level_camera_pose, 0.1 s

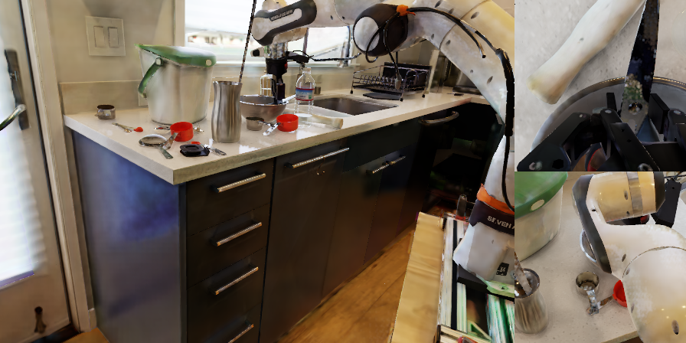R 91 214 1254, 14 99 8, 17 6 -98, 33. Camera 273, 2 35 94, 100 -7 0
R523554564514599508517506402033

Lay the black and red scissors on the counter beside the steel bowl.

R522553563514599508517505402000
